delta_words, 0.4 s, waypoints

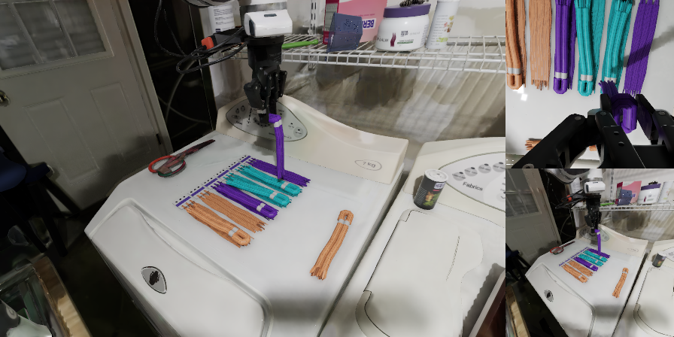R 17 231 547, 0 100 -2, 57 2 82, 30. Camera 446, -5 57 82, 100 8 0

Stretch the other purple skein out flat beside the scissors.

R left 80 away 110 tipaway 1 ccw 48 close 30
